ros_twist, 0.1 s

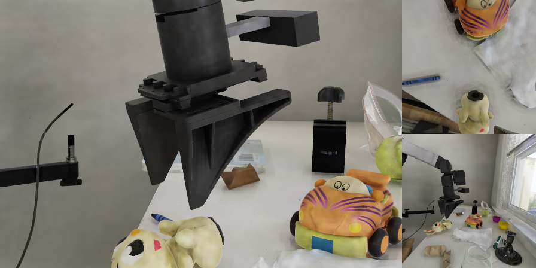R 324 -92 87, 19 7 -98, 28 -96 -1, 73. Camera 234 -602 240, 21 95 -21, 98 -22 0

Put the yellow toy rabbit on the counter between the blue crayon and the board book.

twist: {linear: {x: 0.011, y: -0.005, z: -0.026}, angular: {x: -0.01, y: -0.01, z: -0.05}}
gripper: {position: 0.073}
